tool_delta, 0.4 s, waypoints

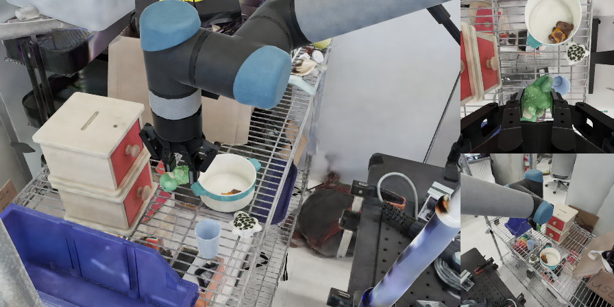R -82 552 567, -2 99 10, 94 5 -33, 31. Camera 741, 0 67 74, 100 0 0

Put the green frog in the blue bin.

R370470465496493502469
